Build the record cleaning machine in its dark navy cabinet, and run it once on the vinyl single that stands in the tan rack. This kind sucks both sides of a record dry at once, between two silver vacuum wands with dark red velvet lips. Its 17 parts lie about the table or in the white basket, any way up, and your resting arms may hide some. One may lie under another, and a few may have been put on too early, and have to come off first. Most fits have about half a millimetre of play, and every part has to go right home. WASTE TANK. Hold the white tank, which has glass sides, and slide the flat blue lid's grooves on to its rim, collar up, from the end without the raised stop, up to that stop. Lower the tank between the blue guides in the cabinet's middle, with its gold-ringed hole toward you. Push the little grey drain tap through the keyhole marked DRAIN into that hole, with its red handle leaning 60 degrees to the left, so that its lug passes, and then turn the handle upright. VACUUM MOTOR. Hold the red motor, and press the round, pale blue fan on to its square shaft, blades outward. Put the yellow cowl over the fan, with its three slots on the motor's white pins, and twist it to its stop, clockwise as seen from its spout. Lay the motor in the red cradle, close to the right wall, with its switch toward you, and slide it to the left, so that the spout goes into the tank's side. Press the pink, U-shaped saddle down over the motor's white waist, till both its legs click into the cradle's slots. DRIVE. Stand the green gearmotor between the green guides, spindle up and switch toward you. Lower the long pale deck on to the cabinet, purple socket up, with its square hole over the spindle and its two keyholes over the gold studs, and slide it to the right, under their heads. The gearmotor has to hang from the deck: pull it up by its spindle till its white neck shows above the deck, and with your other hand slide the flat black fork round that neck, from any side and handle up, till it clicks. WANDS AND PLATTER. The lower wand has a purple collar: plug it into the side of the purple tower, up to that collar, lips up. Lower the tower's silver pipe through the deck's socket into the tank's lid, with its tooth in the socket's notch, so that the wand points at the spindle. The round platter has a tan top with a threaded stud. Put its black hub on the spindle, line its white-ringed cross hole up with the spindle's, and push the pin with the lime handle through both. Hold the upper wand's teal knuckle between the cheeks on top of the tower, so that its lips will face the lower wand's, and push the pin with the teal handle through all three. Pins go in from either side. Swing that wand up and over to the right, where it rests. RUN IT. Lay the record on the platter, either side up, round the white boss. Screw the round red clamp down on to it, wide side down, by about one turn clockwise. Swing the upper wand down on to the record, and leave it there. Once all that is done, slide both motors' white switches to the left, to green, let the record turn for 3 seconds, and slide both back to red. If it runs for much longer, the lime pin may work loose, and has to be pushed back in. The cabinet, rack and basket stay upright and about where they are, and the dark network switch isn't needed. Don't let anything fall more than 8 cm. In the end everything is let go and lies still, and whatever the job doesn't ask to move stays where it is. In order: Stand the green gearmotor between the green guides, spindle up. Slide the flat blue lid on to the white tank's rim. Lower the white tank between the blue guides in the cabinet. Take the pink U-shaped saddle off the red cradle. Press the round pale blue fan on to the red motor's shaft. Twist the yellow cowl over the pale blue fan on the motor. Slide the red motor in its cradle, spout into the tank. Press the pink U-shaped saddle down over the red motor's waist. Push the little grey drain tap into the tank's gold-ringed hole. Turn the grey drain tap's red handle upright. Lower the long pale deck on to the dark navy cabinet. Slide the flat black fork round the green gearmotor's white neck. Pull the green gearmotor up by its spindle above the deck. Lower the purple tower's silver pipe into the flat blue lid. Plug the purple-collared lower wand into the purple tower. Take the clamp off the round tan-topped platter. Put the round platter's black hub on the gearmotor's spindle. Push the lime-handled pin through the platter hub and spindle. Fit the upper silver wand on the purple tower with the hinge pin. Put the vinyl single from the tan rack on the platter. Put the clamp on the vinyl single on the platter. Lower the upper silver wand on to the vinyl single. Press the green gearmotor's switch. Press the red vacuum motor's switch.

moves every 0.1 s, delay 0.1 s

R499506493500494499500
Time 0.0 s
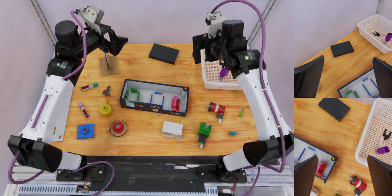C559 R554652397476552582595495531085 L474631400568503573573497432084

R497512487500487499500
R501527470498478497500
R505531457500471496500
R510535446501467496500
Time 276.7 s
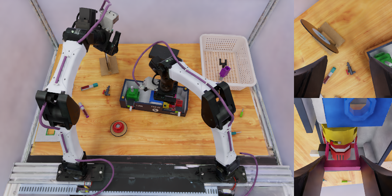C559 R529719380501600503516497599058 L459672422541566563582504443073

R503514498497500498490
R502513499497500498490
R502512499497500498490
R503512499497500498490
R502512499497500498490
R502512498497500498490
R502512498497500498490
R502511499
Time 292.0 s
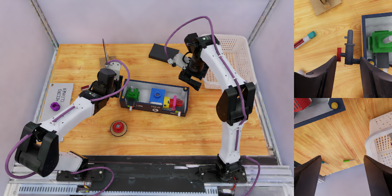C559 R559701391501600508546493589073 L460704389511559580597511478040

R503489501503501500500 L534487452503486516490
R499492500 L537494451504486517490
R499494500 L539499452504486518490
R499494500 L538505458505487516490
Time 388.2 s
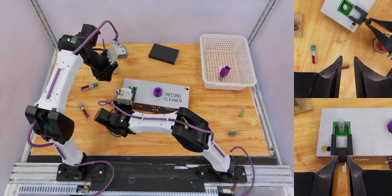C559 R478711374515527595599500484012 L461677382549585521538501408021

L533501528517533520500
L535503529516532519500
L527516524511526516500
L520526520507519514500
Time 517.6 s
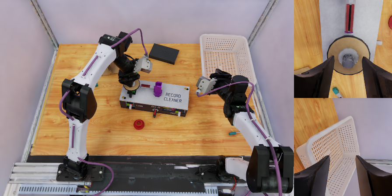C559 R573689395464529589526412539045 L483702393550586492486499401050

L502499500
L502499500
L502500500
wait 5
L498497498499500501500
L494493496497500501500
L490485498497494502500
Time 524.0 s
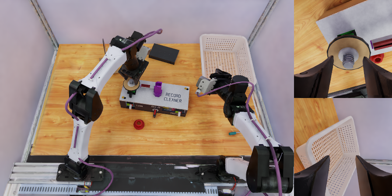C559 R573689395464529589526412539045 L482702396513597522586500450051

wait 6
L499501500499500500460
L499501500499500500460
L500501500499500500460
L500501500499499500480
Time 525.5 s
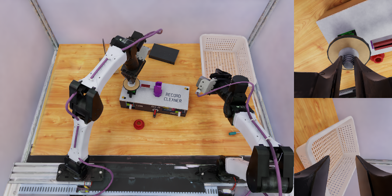C559 R573689395464529589526412539045 L482702396513597522586500449020

hold
hold
L498501500500485500490
L496501501500470499490
L495501501499461499490
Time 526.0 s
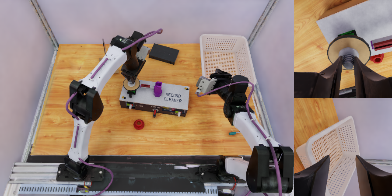C559 R573689395464529589526412539045 L482702396512597522588500453020

L494501500499457499490
L496501500499461499490
L497501500499466499490
L498501500499476500490
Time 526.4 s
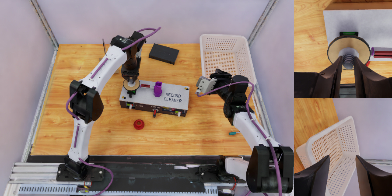C559 R573689395464529589526412539045 L481702396504597525599500486020

L499501499500485500490
L500501499500491500490
L500501499500495500490
L499501500500496500490
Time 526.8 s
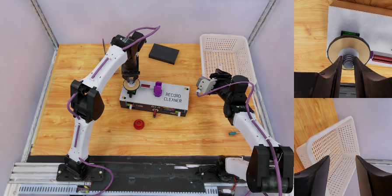C559 R573689395464529589526412539045 L481702396500597525600500501020

hold
hold
hold
hold
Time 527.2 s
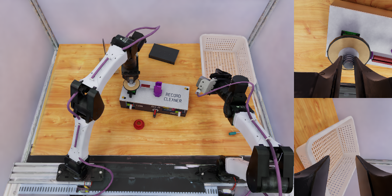C559 R573689395464529589526412539045 L481702396499597525600500503020

hold
L500500499500502500490
L500499499500503500490
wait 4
L500499500500502500532
L500499500500502500532
L500499500500502500530
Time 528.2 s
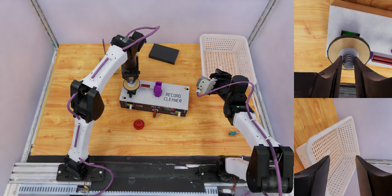C559 R573689395464529589526412539045 L481702396499597525600500503034

hold
hold
hold
hold
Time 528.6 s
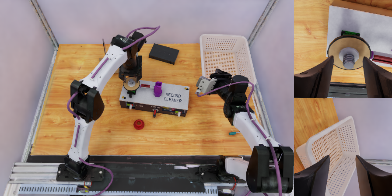C559 R573689395464529589526412539045 L481702396499597525600500502051

hold
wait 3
L500499500500499500460
L500499500500499500460
L500499500500499500460
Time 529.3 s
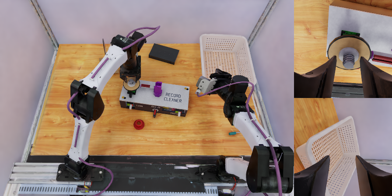C559 R573689395464529589526412539045 L481702396499597525600500501031

L500499500500499500480
L500499500500499500480
L500499500500499500480
hold
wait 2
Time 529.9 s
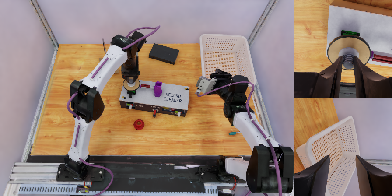C559 R573689395464529589526412539045 L481702396499597525600500501020

hold
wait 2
L502501501500515500490
L504501501501531500490
L505501500501541500490
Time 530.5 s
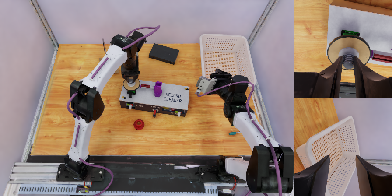C559 R573689395464529589526412539045 L481702396500597525600500498020

L506501499501545500490
L505501499501541500490
L503501499501537500490
L502501499501527500490
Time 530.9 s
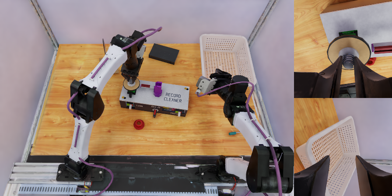C559 R573689395464529589526412539045 L482702396508597523594500465020

L501501499501518500490
L501501499501511500490
L500501500501508500490
L500501500501506500490
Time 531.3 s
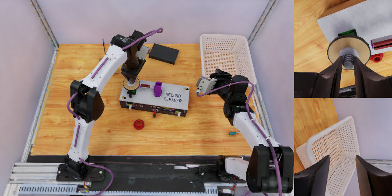C559 R573689395464529589526412539045 L482702396512597521587500451020

L500501500501505500490
L500501500501504499490
hold
hold
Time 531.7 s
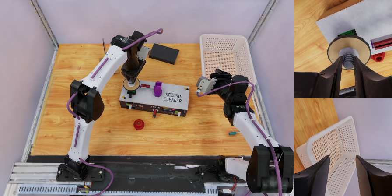C559 R573689395464529589526412539045 L482702396513597521585500447020

hold
hold
hold
hold
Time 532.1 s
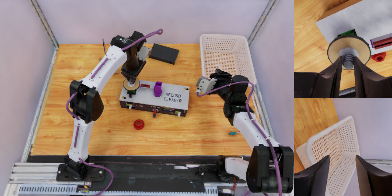C559 R573689395464529589526412539045 L482702396513597521584500446020

L500498499500496500490
L500498499499493500490
L500498499499494500490
L499497500499495500490
L500497500499496500490
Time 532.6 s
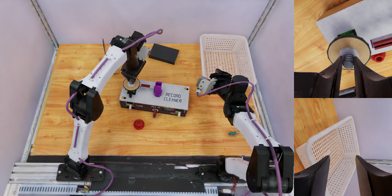C559 R573689395464529589526412539045 L482702396513597521585500447020

L500497500499496500490
L500497500499496500532
L500498500499497500532
L500500500499498501530
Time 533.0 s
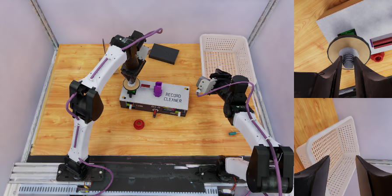C559 R573689395464529589526412539045 L482701396513597522586500449034

L500504500
L500506500
L499506501
L499504501
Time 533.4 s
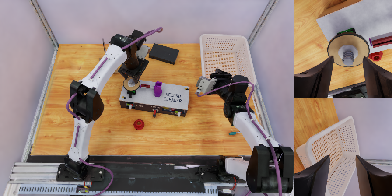C559 R573689395464529589526412539045 L482701396513597521587499450051

hold
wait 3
R507507495497507507500 L498496498
R514513490493513514500 L496492495499500501500
R528527478489524525500 L496486494
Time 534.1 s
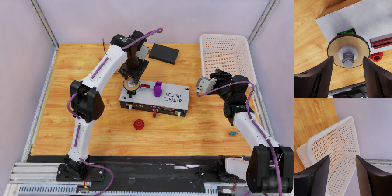C559 R573689395464529589526412539045 L482702396512597520587499451051

R540536468485533534500 L496480494
R548543460485540540500 L498481497501500500500
R551544458486544544500 L499489497
R551549456488545546500 L498498497
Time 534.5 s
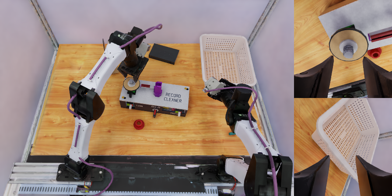C559 R584699387483533593560429536045 L482696395513597522587500451051

R551551456490546547500 L499499498
R550551456494546547500
R548549457497546545500
R544544460501542540500
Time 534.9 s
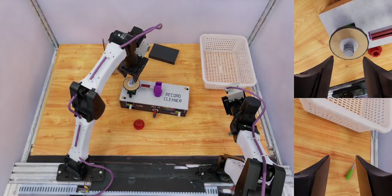C559 R601714374510542590593464506045 L482696395512597521587500451051

R541537465503539535500
R530528475503529525500
R520522482502520517500
R507511492503511510500
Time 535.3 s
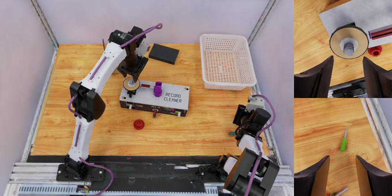C559 R615726362531550581595493469045 L481696395512597520587500451051

R501504497503505505500
R499501500503503503500
R500500500502502502500
hold
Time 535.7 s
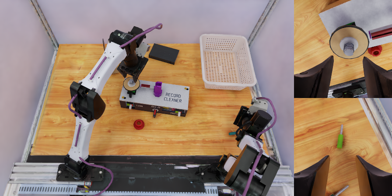C559 R616728361532551580593498463045 L481696395512597520587500451051

R499502499
R499502499
hold
hold
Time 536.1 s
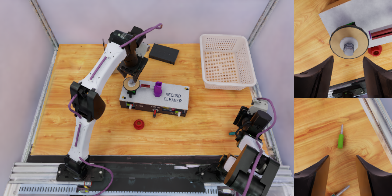C559 R616728361533551580593500462045 L481696395512597520587500451051

hold
hold
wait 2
R504500504502505499500
R508500508505511497500
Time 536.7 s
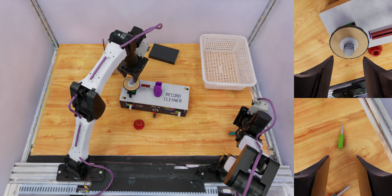C559 R616728361533550580592500462045 L481696395512597520587500451051

R507506513504513498500
R504508515504511498500
R505504515504509498500
R507500513505506498500
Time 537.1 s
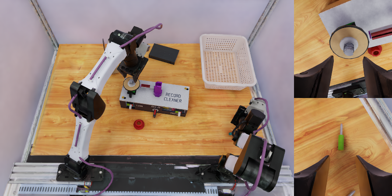C559 R616733363539551577589500455045 L481696395512597520587500451051

R507498512504503498500
R506498512503501498500
R504499512
R505499512501500498500
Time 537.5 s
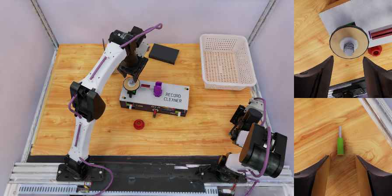C559 R617735365541551576588500452045 L481696395512597520587500451051

R505498512501500499500
R505497513
R504496512
R503496510
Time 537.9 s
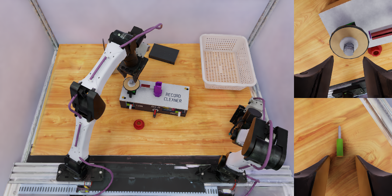C559 R618737366542551575587500451045 L481696395512597520587500451051

R502496508
R502496507
R502496507
R501496506
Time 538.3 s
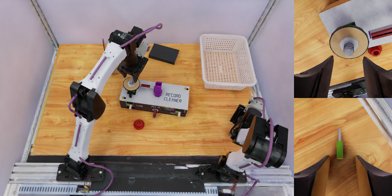C559 R618737366542551575587500451045 L481696395512597520587500451051

R501497505
hold
hold
R499502498
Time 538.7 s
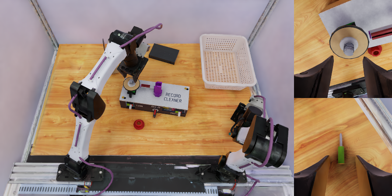C559 R619736368542549576588500452045 L481696395512597520587500451051

R499502498
hold
hold
hold
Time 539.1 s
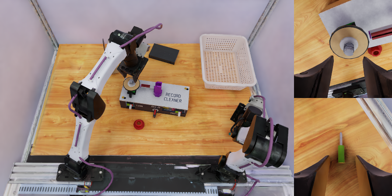C559 R618736368542550576588500452045 L481696395512597520587500451051

R500500500499500500460
R500500500500500500460
R500500500500500500467
R500499500500500500491
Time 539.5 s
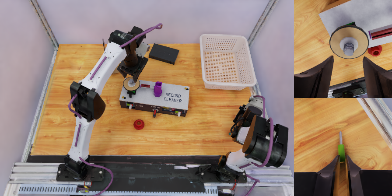C559 R618736368542551575588500452010 L481696395512597520587500451051

R500499500500500500491
R500499501500500500491
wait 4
R499499496497500501491 L500500501501497498500
R497499491495501503491 L500499501500494496500
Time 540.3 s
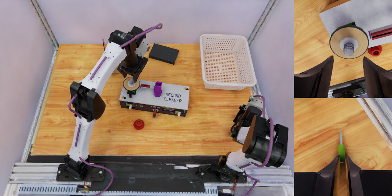C559 R618736368542551575588500452010 L481696395512597520587500451051

R491491488494502503491 L499498501500490494500
R486483488495503502491 L498496500499486492500
R472476489496504501491 L494494500498482490500
R461475489496504500491 L493488499498480487500
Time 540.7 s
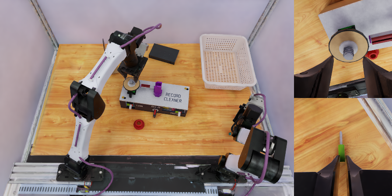C559 R615731366542552574587500451010 L481698396512597520591498458051

R449477488496504500491 L493483499499477484500
R446478487496505499491 L495481498498475483500
R444477486497505499491 L495481499497471480500
R445475488498506498491 L495482501496467478500
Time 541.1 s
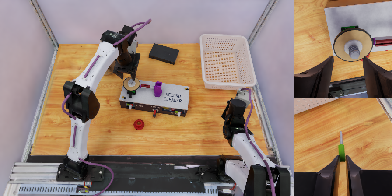C559 R596719368537550579591500458010 L478697396517596521597487480051

R446473489499506498491 L492483501494462475500
R447472491500506497491 L491480502493458473500
R449473492500505497491 L490477503493456470500
R450474492500505497491 L490476504493455469500
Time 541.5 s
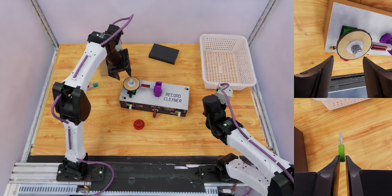C559 R571708367530549582594502465010 L473695397526594523594470518051

R450475494501504497491 L490479504492457468500
R449476495501504497491 L490483506492459468500
R445484497502503497491 L491491506492462469500
R442492498502502497491 L492497507492465470500
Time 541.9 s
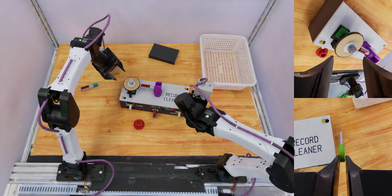C559 R549699367525548584595504469010 L466693398537588529567453558051

R441504498502501496491 L492500507492466470500
R441512499503500495491 L492501508492467469500
R446514499503500495491 L489502508492466468500
R451513500503500495491 L487502508492465468500
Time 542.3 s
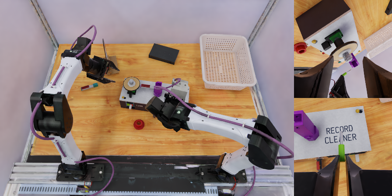C559 R526699366521548585596503474010 L461698399545582534529450582051

R457510501503500495491 L487503506492467470500
R460509502504500495491 L488503504493469471500
R462510502503500494491 L492501501495477478500
R461511501503499494491 L496499498497484484500
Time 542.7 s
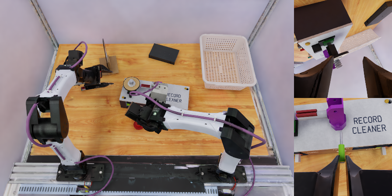C559 R508702365518547586597504477010 L456704399550576542488458590051

R462511501503499493491 L500494498500493490500
R463511501503499493491 L502492496502498493500
R463512501503499493491 L502492495503500495500
R464512501503499493491 L502493494502501496500
